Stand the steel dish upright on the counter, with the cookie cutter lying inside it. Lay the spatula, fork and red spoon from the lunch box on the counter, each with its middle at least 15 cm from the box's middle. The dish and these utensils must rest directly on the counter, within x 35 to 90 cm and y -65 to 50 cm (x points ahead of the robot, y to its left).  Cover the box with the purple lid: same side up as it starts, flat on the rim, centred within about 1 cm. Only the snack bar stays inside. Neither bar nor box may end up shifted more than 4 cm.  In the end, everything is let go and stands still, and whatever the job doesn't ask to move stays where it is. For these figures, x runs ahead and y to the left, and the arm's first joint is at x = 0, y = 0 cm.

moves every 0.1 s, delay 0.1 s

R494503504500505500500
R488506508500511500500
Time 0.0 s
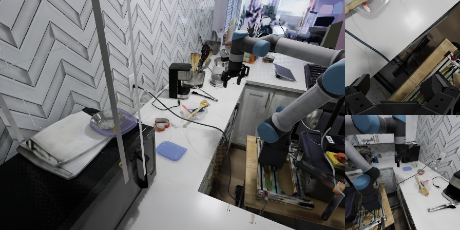C535 R591641529501600501592498539085

R475512517500523500500
R464517524500533501500
R453522531500543501500
R445526537500550501500
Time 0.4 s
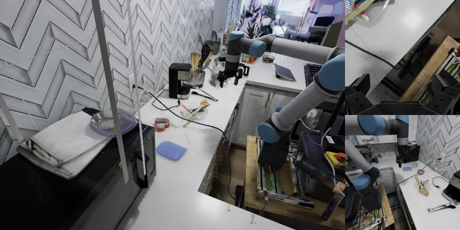C535 R586643532501600501597499524085

R440529540500555501500
R436530542499558501500
R439530540499556501500
R442528537499553501500
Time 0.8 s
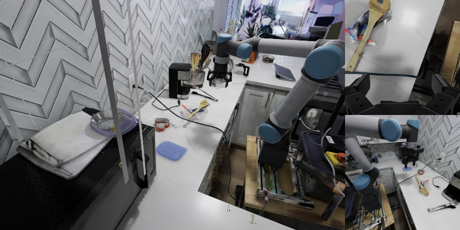C535 R572649541501600501598500480085

R453523530500543501500
R462519523500534500500
R475513515500522500500
R485508509500513500500
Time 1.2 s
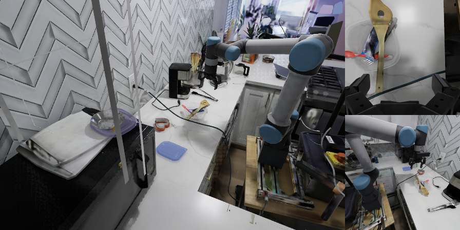C535 R560655549500600500583500445085

R492505504500507500500
R496503502500503500500
R498502500
hold
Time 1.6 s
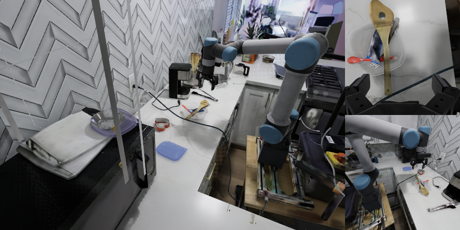C535 R557656551500600500578500438085

hold
hold
hold
hold
R498510503500499500460
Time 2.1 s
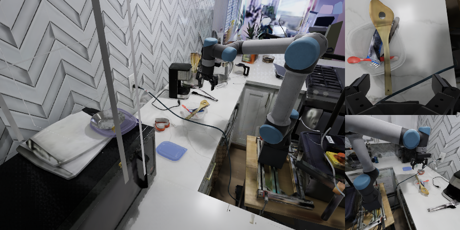C535 R557657551500600500578500438085

R496520505500499500460
R491542511499498500460
R487561515499497500490
R483579520499495500460
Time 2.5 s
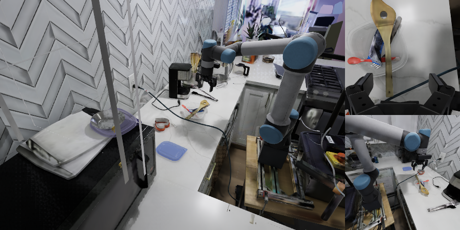C535 R555661552500600500579500438069

R481592523499495500471
R483591521500495500486
R486585518500496500487
R492573512500497500491
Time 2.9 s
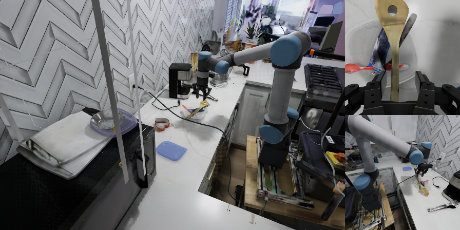C535 R550680557500600500581500442038

R496563508
R499551504
R501542502
R502530501
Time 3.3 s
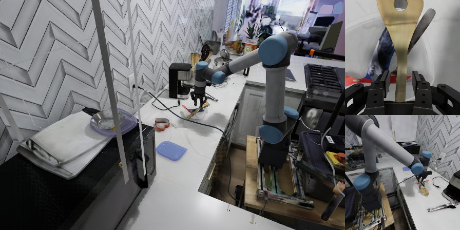C535 R548696559499600500582501443032

R503519500
R503511500
R503506500
R503504500
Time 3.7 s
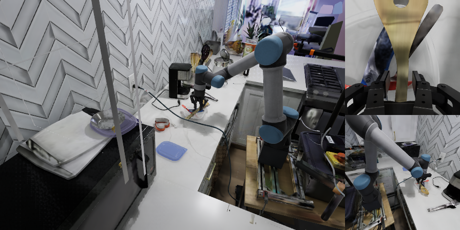C535 R548701560499600500583501444032

R503503500
R502502500
R502502500
hold
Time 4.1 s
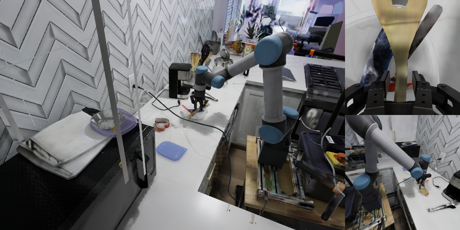C535 R549702560499600500582501443032

hold
hold
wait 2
R499499500500500500468
R499499500500500500468
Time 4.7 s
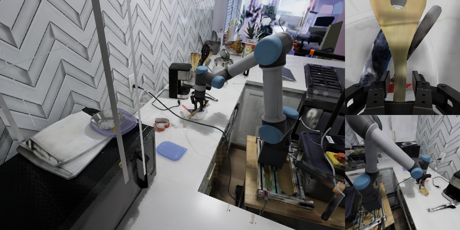C535 R549702560500600500582500443032

R499499500500500500468
hold
R499499500500500500476
R499499500500500500483
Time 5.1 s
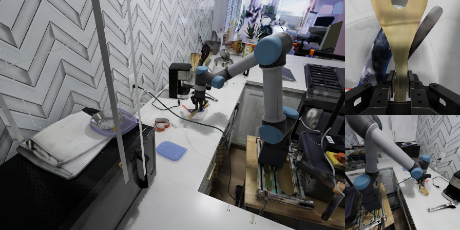C535 R549702560500600500582500443018

R499499500500500500483
R498493504500500500483
R498487509
R499474513
R501462516
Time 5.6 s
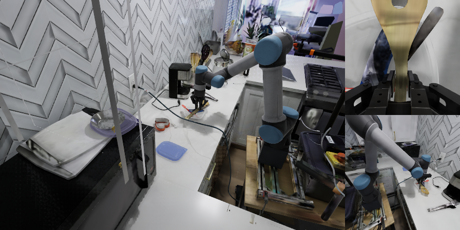C535 R549701560500600500582500443018

R512461514500498500490
R523463511500497500490
R546474505500493500490
R566485500500490500490
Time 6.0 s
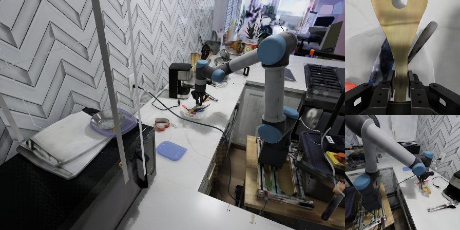C535 R551693563500600499583500444018

R586494496500487500490
R600500492500485500490
R598508491501485500490
R591515491501486500490
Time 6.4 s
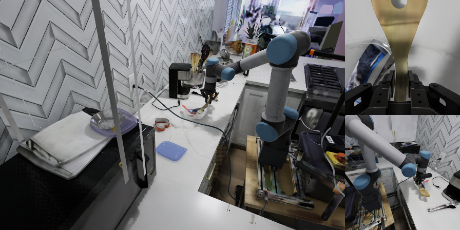C535 R569690563500600499588499453018

R570532492501490500490
R551547494500493500490
R532554496500496500490
R518555497
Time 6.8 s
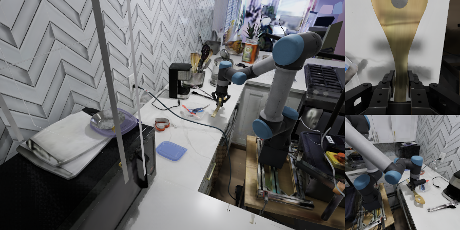C535 R587697562500600500592500462018

R510548498
R506541498
R504528498
R503518498
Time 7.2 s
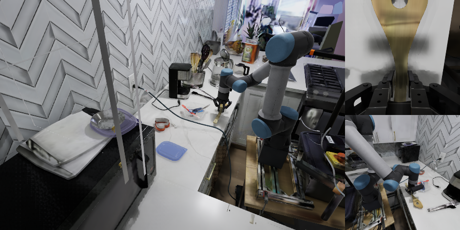C535 R590708562500600500593500463017

R502510498
R502506499
R502504499
R502502499
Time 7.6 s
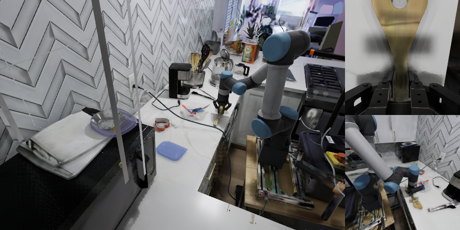C535 R590711562500600500593500463017

R501501499
hold
hold
hold
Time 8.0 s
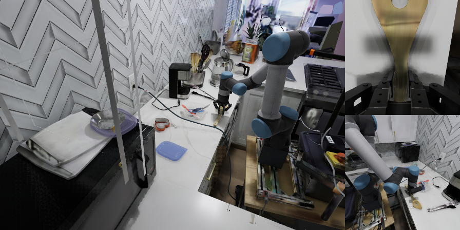C535 R591712561500600500593500463017

hold
R500499500500500500514
R500499500500500500513
R500499500500500500513
R500499501500500500513
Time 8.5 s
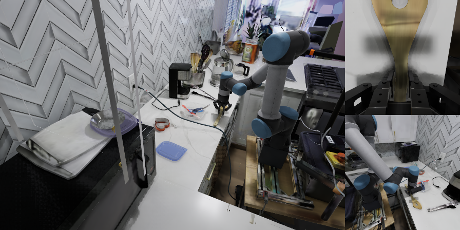C535 R591712561500600500593500463018

R500499501500500500512
hold
hold
hold
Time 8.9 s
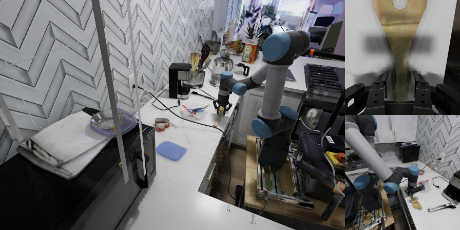C535 R591712561500600499593499463030

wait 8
R500489500
R500478500
R494460500503496501500
R489446500505493501500
R477448500511486503500
R467454500515480504500
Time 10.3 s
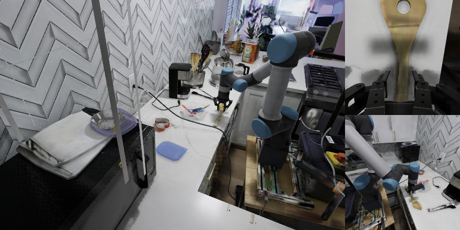C535 R590704562500600501594501465030

R453466500522471506500
R441477500527464507500
R432485500532458508500
R427490499534455508500
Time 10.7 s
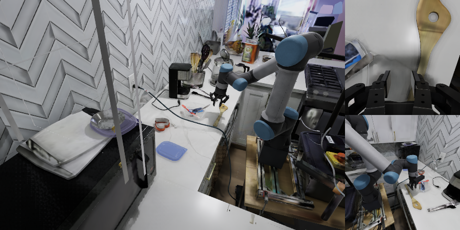C535 R579694562493598517599509487030

R425493497535453509500
R424494496535453509500
R424495496536453509500
R424495495536453508500
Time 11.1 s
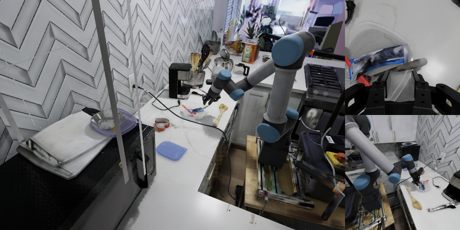C535 R561692563474589539595515529030

R429496495534456508500
R434496494531458507500
R446497495525466506500
R457498495520473505500
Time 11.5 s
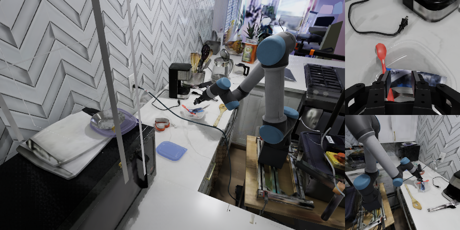C535 R544691563452573548576508564030

R472499496513482503500
R483500497508489502500
R490501497504494501500
R495502498502497500500
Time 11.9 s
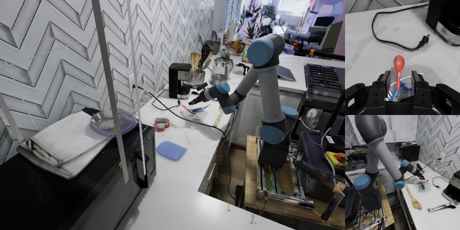C535 R536690562441565548563501577030

R497502498
R498502498
R499501498
hold
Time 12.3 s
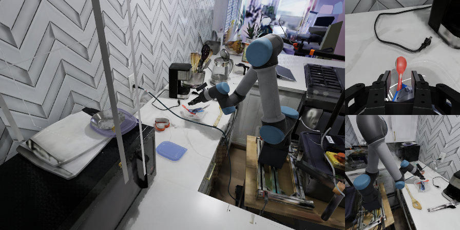C535 R535690562440564547562500578030

hold
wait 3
R498507502
R495514505
R491523507
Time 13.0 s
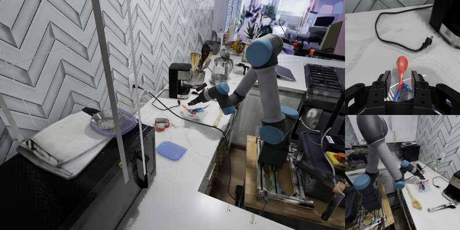C535 R535691562440565547562500579030

R487530510
R487530510
R488528509
R490524508
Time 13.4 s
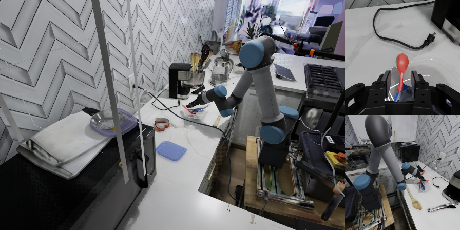C535 R532697564440565547562500579030

R491521507
R494515505
R496510504
R497505502
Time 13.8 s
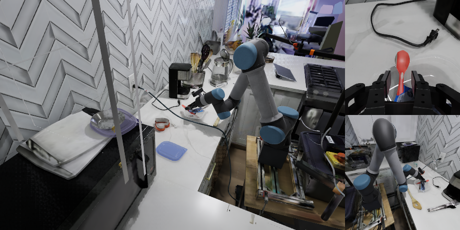C535 R530702565440565547562500579030

R498502502
R499501501
hold
hold
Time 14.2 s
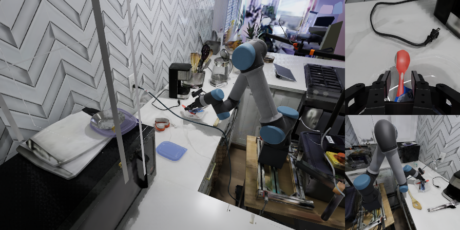C535 R530703566440565547562500579030

hold
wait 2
R500500500500501500470
R500500500500501500470
R500500500500501500470
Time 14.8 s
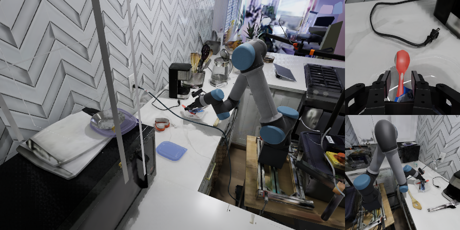C535 R530703566440565547562500578030

hold
R500500500500500500479
R500500500500500500485
R500500500500500500485
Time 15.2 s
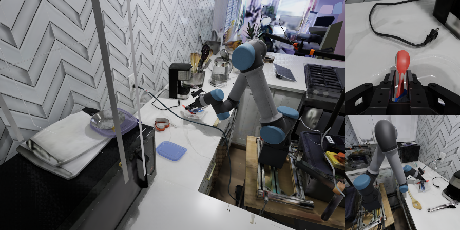C535 R530703566440564548563500578015

R500495500500499500485
R499491500
R490486502
R482483503
R473481505
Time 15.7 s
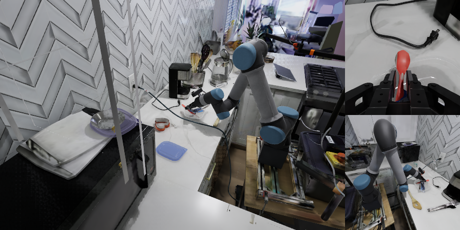C535 R529702566440565548562500578015

R466480506
R465476506
R466473505
R477465504
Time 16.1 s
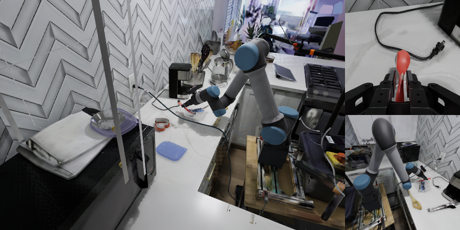C535 R522698567440565547562500578015

R488457503
R505463511499495498490
R518470519498492496490
R535484536497485492490
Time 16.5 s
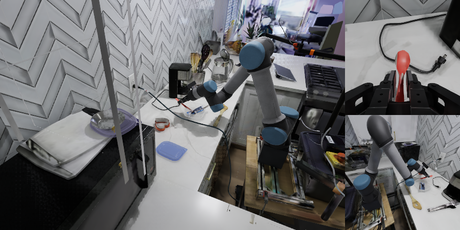C535 R518689568440565546561500579015

R549495549495480489490
R561503562494475487490
R569508570493471485490
R574510574493469485490
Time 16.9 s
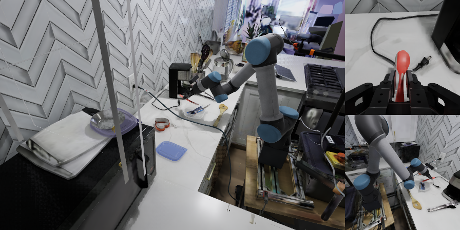C535 R528687579440572535548498588015

R576509576493468485490
R569512570493471487490
R562515562494475489490
R547529546496481492490
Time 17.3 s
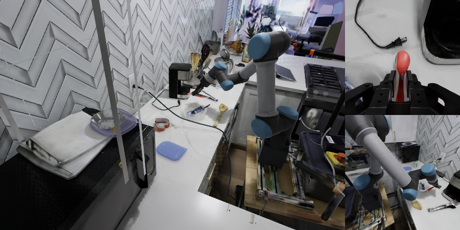C535 R545691597444582515524498597015

R533542532497487494490
R521548520498492497490
R512550511499496498490
R506543506
